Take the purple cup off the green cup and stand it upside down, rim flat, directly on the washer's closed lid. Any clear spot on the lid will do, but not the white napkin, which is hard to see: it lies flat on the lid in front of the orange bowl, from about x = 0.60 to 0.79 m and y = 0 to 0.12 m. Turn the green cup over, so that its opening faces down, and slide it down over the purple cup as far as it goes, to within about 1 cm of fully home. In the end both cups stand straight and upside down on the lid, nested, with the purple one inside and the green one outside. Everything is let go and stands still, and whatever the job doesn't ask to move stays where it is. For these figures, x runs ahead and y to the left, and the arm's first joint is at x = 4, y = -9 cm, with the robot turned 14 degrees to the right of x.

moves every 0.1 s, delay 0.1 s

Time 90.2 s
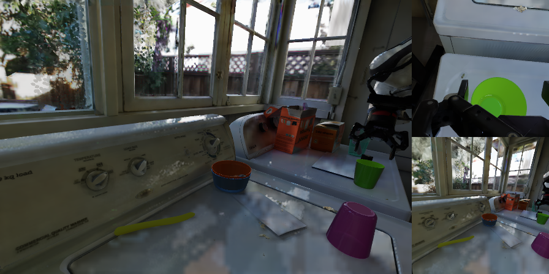C515 R639549403459575448419496559084e678440332

R516506520495503500500
R515505518495503499500
R513505516496503499500
R512505514496503499500
R512505513497503499500
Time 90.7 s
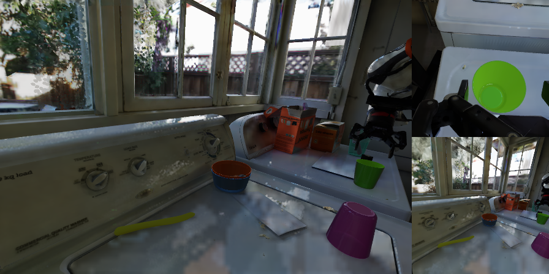C515 R643549408457572446420497560084e680445338

R512505512497503498500
R513505512497503498500
R511504510497503498500
R508504508498503498500
R507505506498503498500
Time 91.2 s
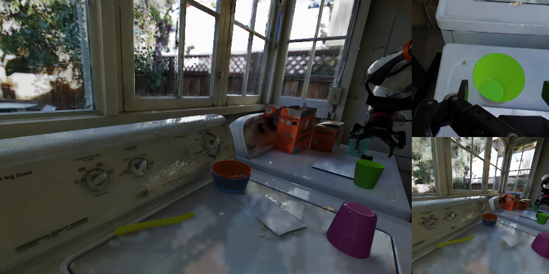C515 R645549410456570445420497561084e680448341

R506504504498502497500
R506504504498502497500
R506504504499502497500
R506504503499502497500
R505503502499502497500
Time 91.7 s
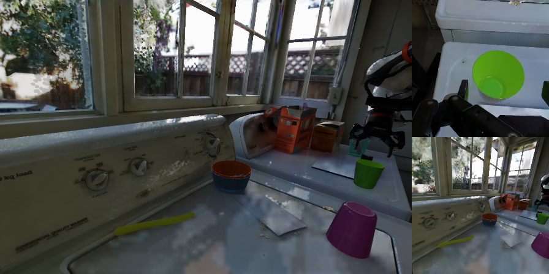C515 R646550411455570445421498561084e681449342

R503502501499502498500
R502501500
hold
hold
hold
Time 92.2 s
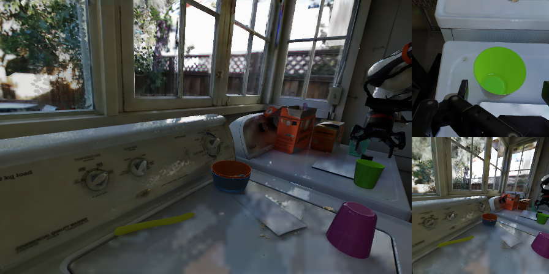C515 R647551411455570445422500563084e681449342

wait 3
R496514497
R494525494
R493531493
R490533490
R489528488
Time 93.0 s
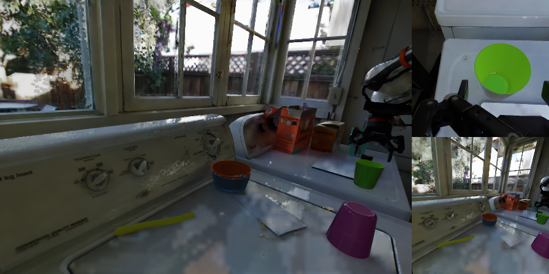C515 R646556410456570443422502563084e680451343

R488522487
R489517488503500501500
R490513490503500502500
R491511491503500502500
R492509491503500503500
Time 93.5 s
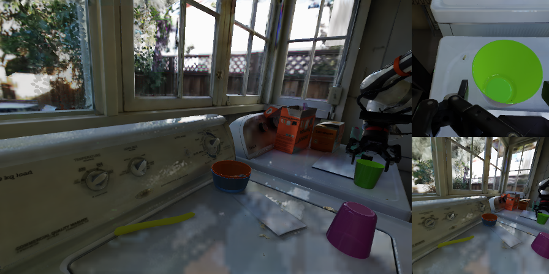C515 R643563407458570443422504562084e678452344

R492509491503500503500
R492509491503500503500
R493508492503501503500
R494506494503501503500
R495503495503501503500
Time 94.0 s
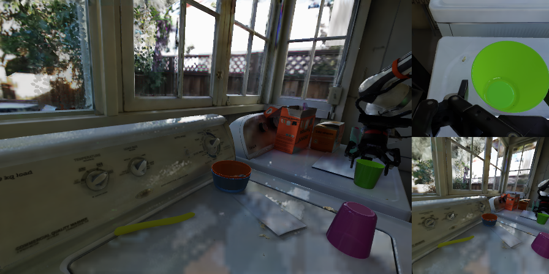C515 R642565405458570442421504562084e678452343

R495502496503501503500
R495501497503501503500
R495501497503500503500
R496500496503500503500
R498499496
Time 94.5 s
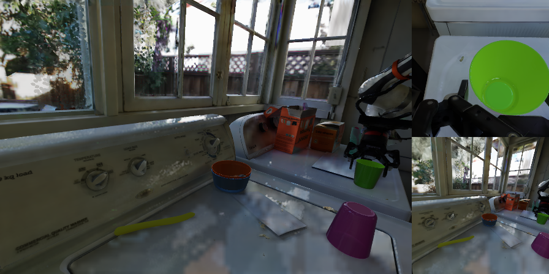C515 R641566405457571444422501562084e677451343

R499498497
R500498498
hold
hold
hold
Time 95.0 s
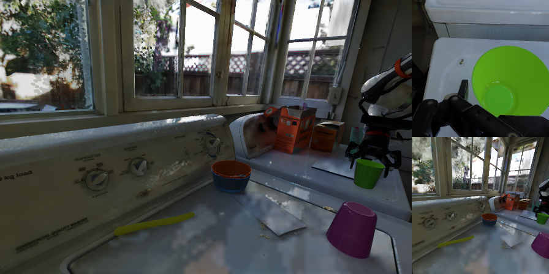C515 R641565404456571445422500562084e678450342

hold
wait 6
R500501501500500500460
R500501501500500500460
R500501501500500500460
R500501501500500500460
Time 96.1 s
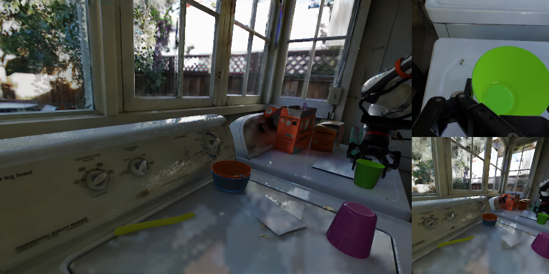C515 R641565404456571445422500562074e678450342

R500501501500500500460
R500501501500500500460
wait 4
R500496501505500495490
R500490501511500490490
R500488500517500485490
